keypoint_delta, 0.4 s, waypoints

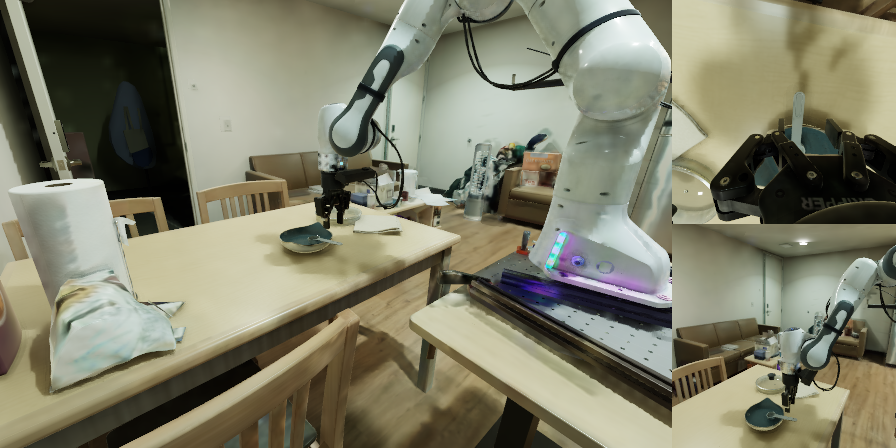R -8 300 869, 0 100 -1, -67 -1 -75, 57. Camera 406, 0 33 94, 100 0 0

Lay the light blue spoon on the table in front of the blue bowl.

R494564506504500504497500498
